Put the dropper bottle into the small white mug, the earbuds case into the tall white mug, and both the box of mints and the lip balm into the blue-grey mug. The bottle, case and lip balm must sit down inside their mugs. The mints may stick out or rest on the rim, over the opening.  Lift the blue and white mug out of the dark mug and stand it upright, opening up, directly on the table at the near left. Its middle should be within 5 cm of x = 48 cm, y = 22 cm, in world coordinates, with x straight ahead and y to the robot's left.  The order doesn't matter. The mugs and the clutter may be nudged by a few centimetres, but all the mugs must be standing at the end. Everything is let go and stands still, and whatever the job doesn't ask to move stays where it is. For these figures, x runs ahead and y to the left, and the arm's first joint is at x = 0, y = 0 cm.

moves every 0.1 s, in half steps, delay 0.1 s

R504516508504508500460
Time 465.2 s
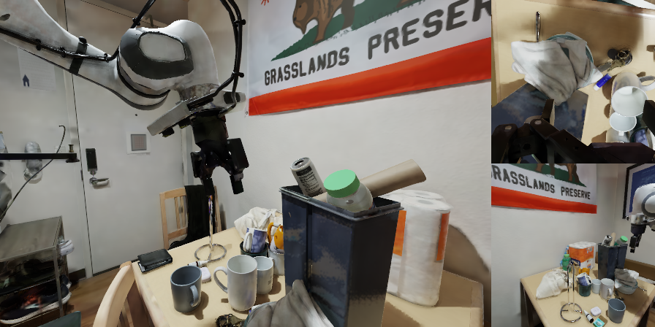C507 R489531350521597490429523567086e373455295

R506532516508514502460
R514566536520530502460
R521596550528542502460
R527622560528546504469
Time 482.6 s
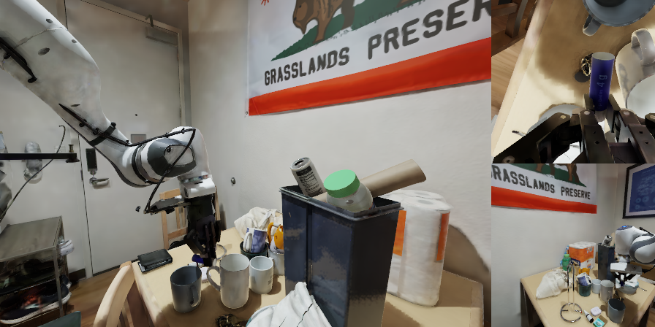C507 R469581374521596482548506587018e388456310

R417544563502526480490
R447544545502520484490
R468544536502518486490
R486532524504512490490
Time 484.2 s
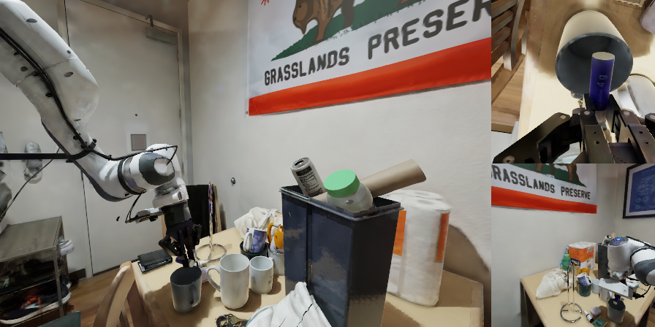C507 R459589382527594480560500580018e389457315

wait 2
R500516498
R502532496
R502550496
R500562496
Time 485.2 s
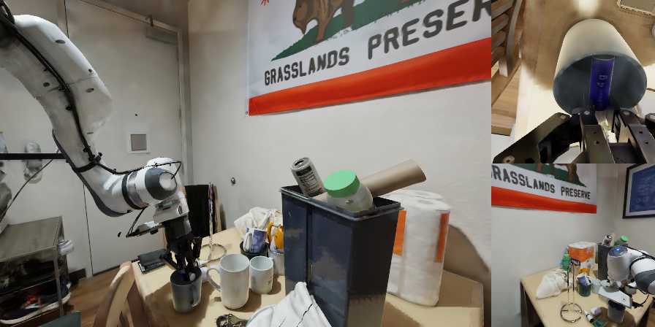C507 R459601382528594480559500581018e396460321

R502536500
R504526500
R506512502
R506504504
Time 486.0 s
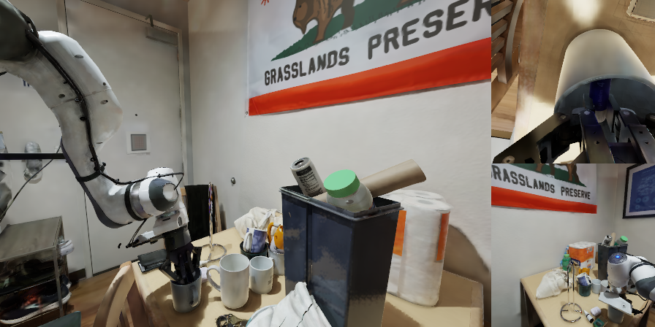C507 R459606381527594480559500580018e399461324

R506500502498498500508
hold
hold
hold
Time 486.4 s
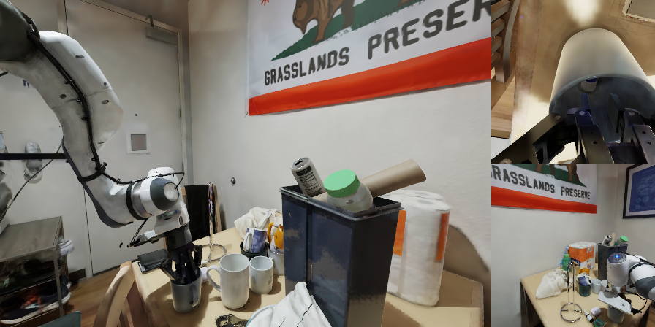C507 R459607382528594480559500581026e399461325

hold
R500498496
R500498496
hold
hold
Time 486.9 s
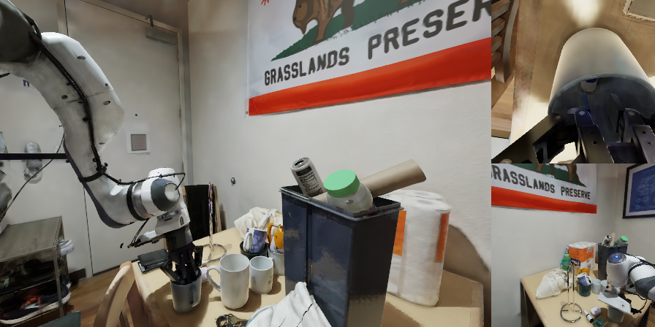C507 R460607382527594480559500581026e400462325

hold
R498478500
R498460500
R498438500
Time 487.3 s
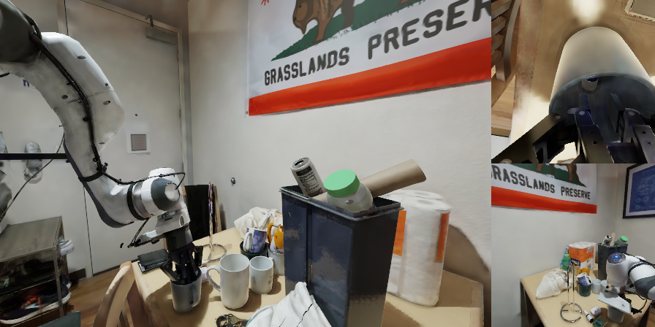C507 R460606382528594479558501581026e399461324

R494420498
R492410498
R490408496502498500500
R482412518500484504500
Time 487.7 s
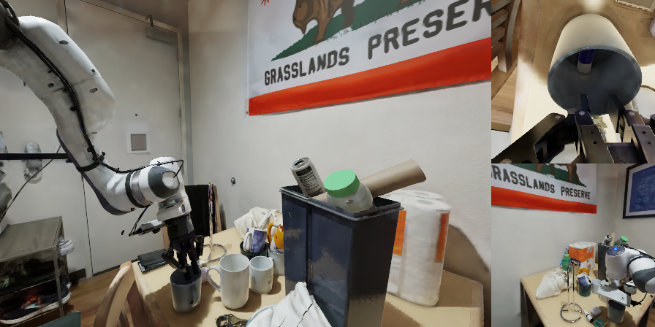C507 R461595382529593479558501582026e394459320

R473416538496472506500
R463438572492456508500
R455458599490446510500
R448500625486434508527
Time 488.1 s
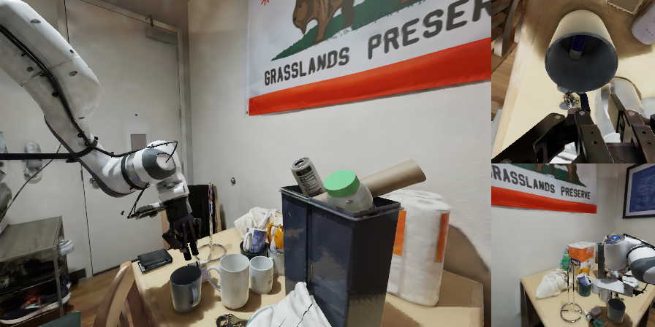C507 R458584390531593481540505591026e390458318

R446536641484426506527
R454576639484426500523
R466602632486428496514
R478610612488438496500
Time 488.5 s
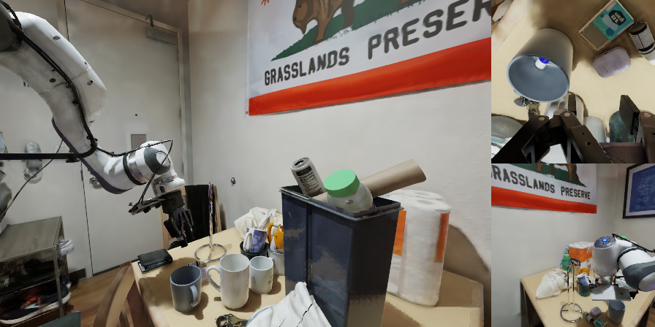C507 R451589409538591487504513599053e393461326

R487608592490446496500
R493586568492456498500
R497566550494464498500
R500540532498478500500
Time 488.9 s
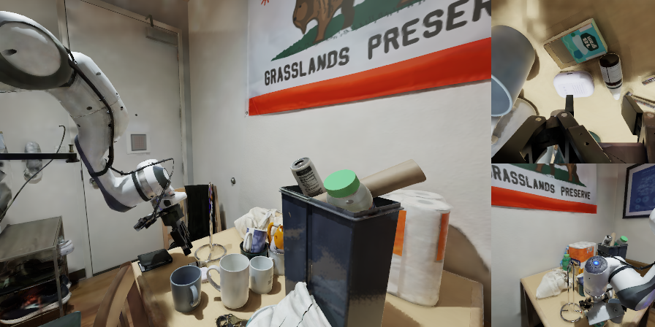C507 R449603419543590491480519596053e400467337

R500520522500488500500
R500508514502494500500
R498504512
R498504510
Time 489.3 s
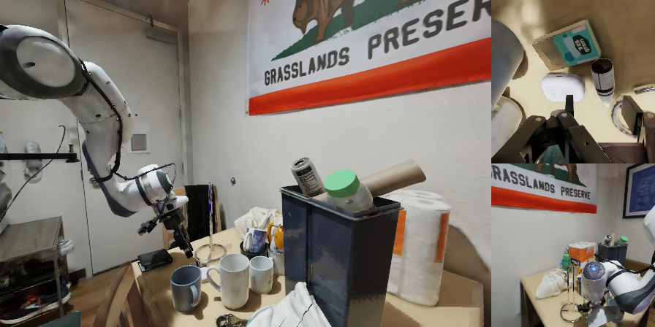C507 R450605420544590492476521595053e401469339

R496504508
R496504506
R496504504
R498504500
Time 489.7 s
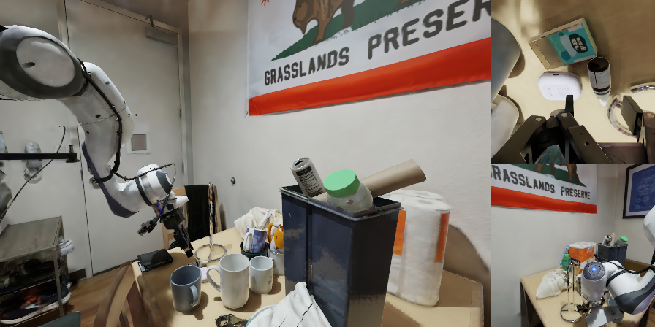C507 R449605421544590493475520595053e401469340

hold
hold
hold
hold
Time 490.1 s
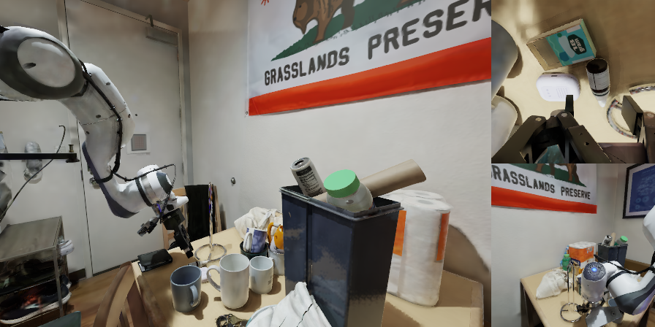C507 R449605421544590493475519595053e401469341

hold
R500510500
R502522500500498500500
R504532500
R506538502
R506540502
R506540506
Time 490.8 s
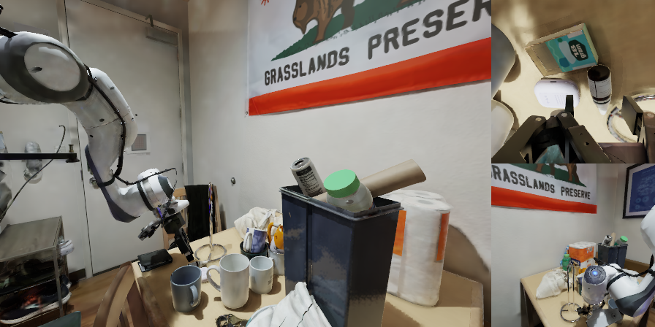C507 R450610420543590493473520594053e402471342

R508538508
R508536510
R508530510
R506524510
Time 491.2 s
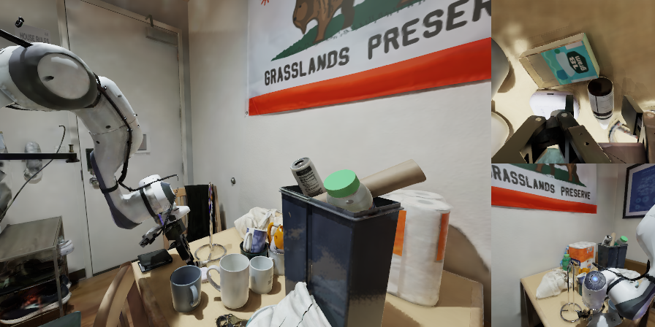C507 R450616420543590493472520594053e404473345

R504514510
R504506510
R504502510
R504500510
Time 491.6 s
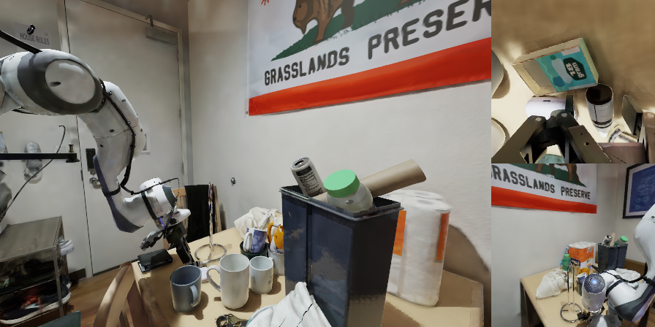C507 R451617420543590493472520594053e405474346

R504500508
R502500508
R502500506
R502502504
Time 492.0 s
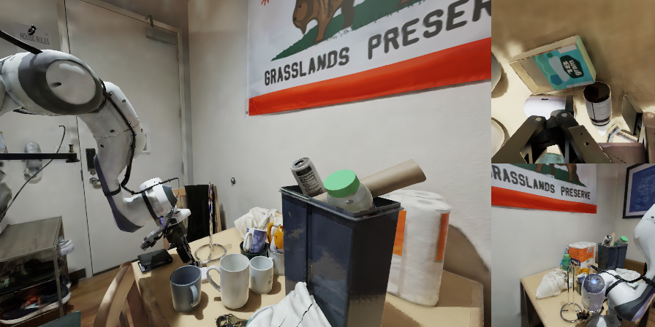C507 R451617421544590494474519594053e405475347

R502500502500500500460
R502500500500500500460
R500500498500500500460
R500500498500500500462
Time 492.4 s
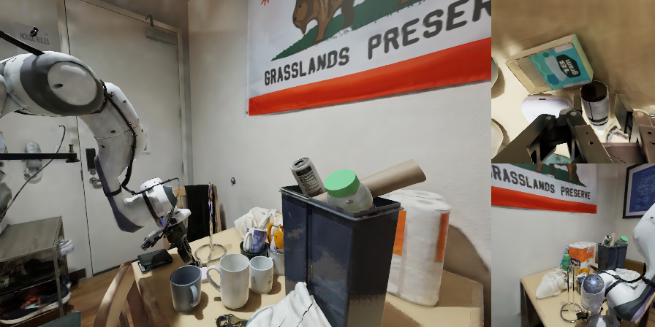C507 R451617422544590494474519595029e405475347

R500500498500500500472
R500500498500500500475
R498500498500500500475
R498500498500500500475
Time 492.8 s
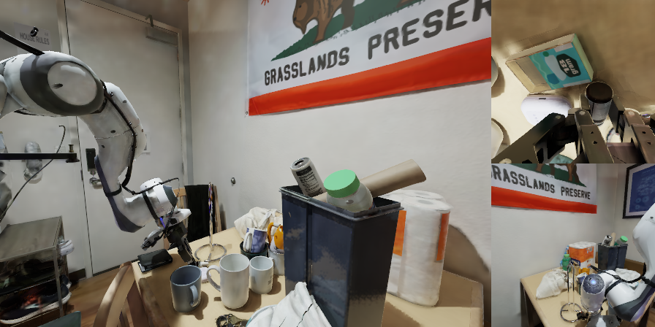C507 R451617422544590494474519595025e405474346

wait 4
R496484498
R494470498
R492454498
R490438498
R486428494
R482424486
R492420470486490506490
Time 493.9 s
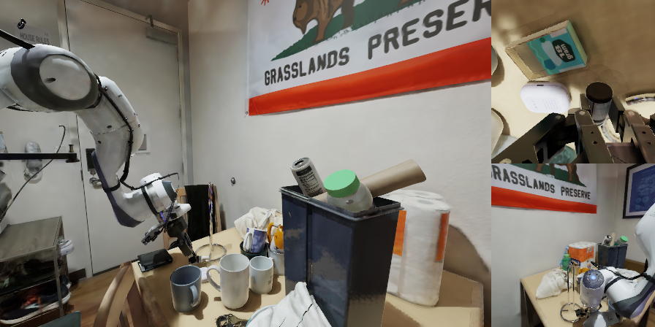C507 R451609424544590496474518595025e403471343

R505416456474480508490
R529396432458466513490
R549378415448456517490
R565362403442448521490
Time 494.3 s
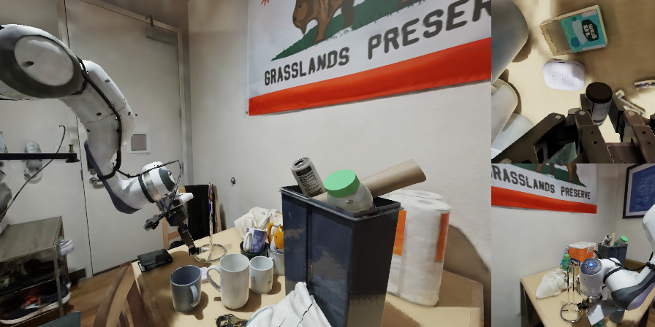C507 R455599418542590487461531587025e400467337

R575354401440446525490
R585362405440444529490
R593374411442442535490
R611400428449442541490
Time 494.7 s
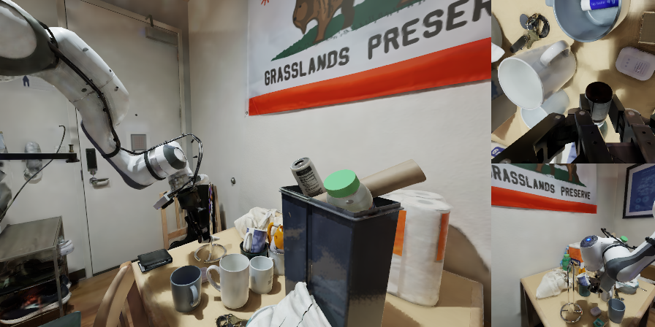C507 R471576402538587469434549556025e399463329

R629424440455444547490
R643464460463440556490
R648500478469438562490
R636542504479436568490
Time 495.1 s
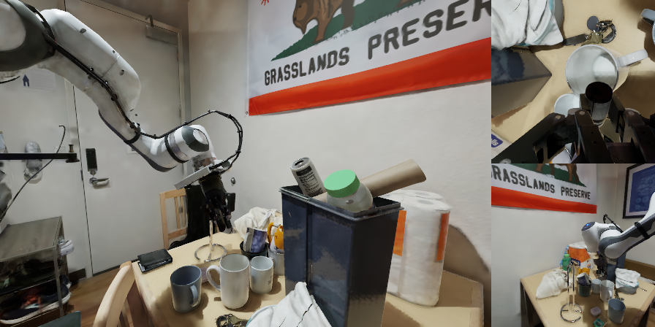C507 R490568394531587462414542528025e405465329

R624572522487436570490
R600582533495442566490
R583580539499448560490
R558564537503460548490
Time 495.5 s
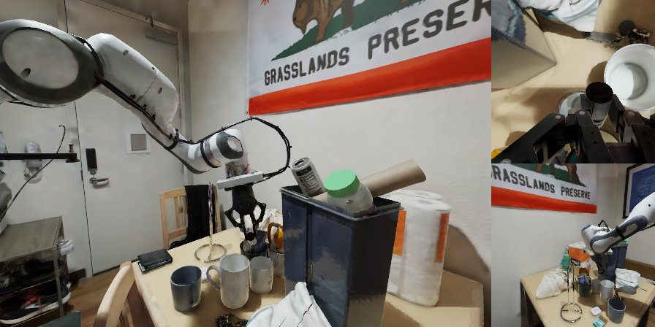C507 R507579394516591463401516497025e420475335

R540548535505470538490
R520526530506482526490
R506508524506490518490
R496496518506494514490
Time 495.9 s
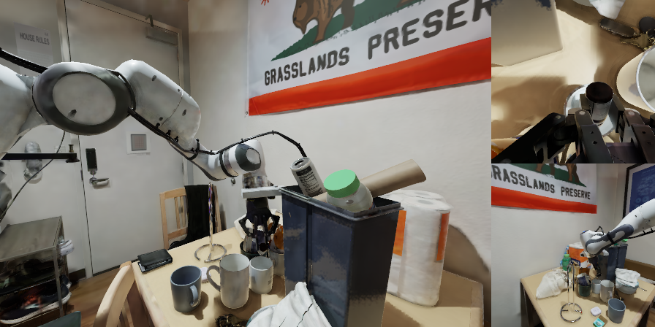C507 R513586396509593464401505486025e428484338

R492492514504496512490
R492492510504498510490
R492494508504498510490
R494496506504500508490
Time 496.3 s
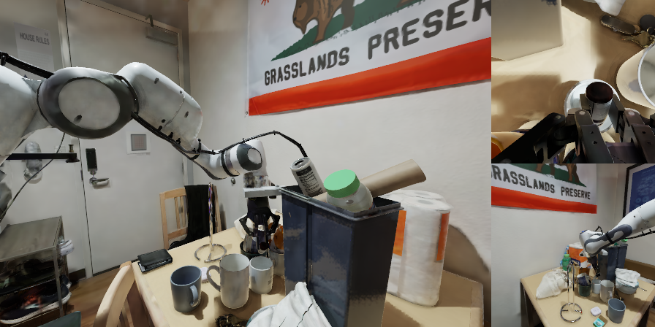C507 R513585398508593465401502485025e429485339

R498498504504500506490
hold
hold
hold
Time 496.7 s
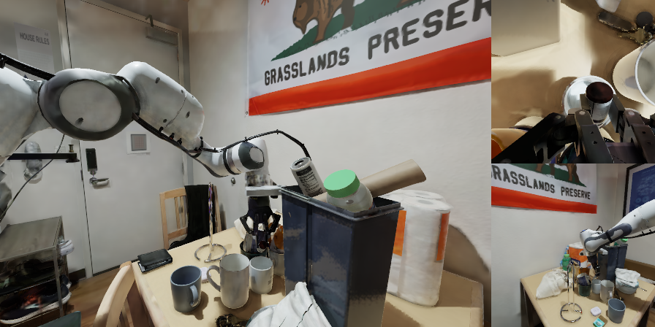C507 R513585398505594467401500485025e429485338

hold
hold
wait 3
R500508496494510500490
R498518496490518498490
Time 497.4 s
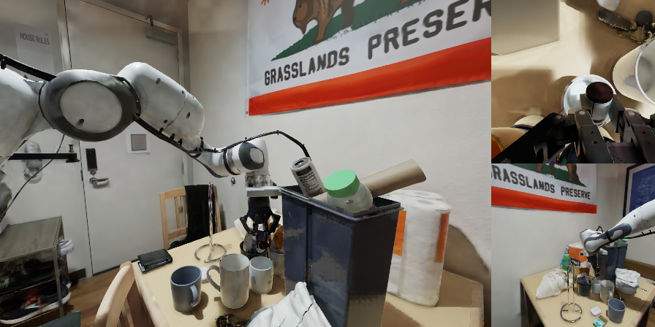C507 R512585398504594466401499485025e430486338

R500536498490520498490
R502554502490518498490
R506566502492512496490
R508568502494508496490
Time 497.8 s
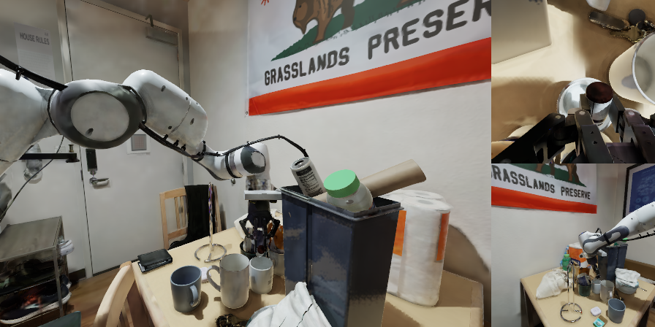C507 R511591397500593462400497493025e432489340

R510566502496506494490
R514562504498504494490
R516554504500502492490
R516546504500500492490
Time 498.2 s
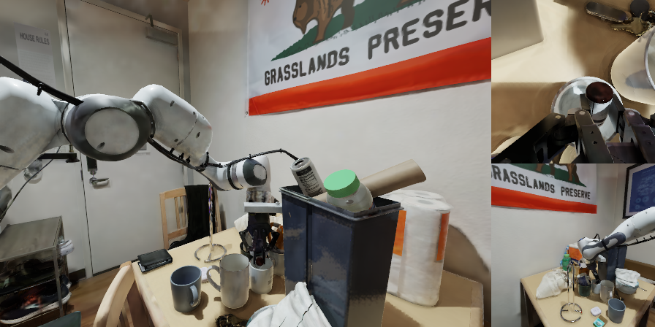C507 R510601397498592462400496495025e434494342

R516536504498500492490
R514528502498500490490
R516518502498500490490
R516510502498500490490
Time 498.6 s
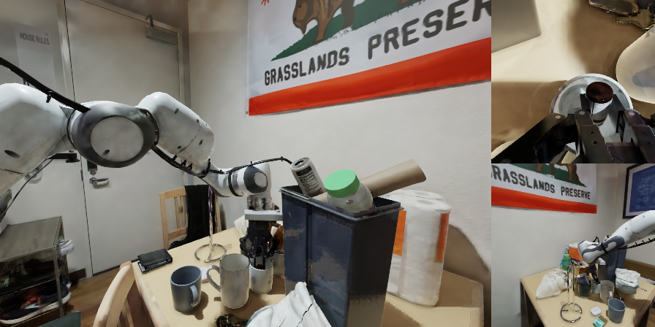C507 R510605397498592462400495495025e435496343

R516506502498500490490
R516504502498500490490
R516504502498500490514
R516504502498500490508
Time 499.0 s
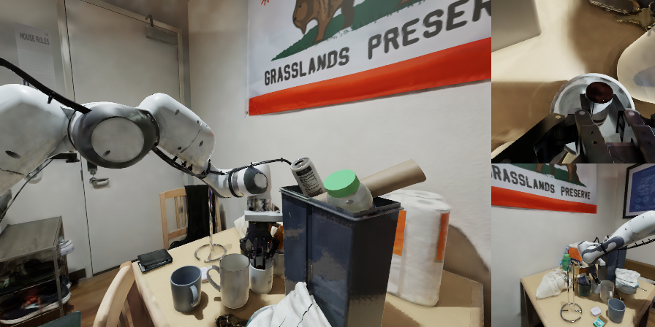C507 R511605397498592462400496495025e435496343

R512504502498500492508
R506504500
R502504498
hold
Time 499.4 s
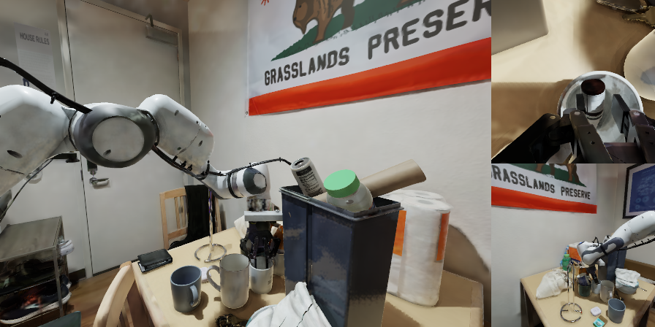C507 R512605398502592461400500495033e435496344

hold
hold
hold
hold
